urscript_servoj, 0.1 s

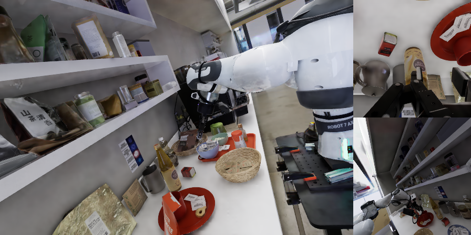R joints 89 80 -100 -150 108 98 -74, 513 -27 255, 50 17 -85, -19 98 9, 46. Camera 236 756 552, 40 -89 -20, -88 -31 -37
servoj([1.5465, 1.4003, -1.7458, -2.6098, 1.8825, 1.7146, -1.2879])
rq_move(123)

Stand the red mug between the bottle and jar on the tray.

servoj([1.5167, 1.4055, -1.7161, -2.4620, 1.8013, 1.7317, -1.1359])
rq_move(124)
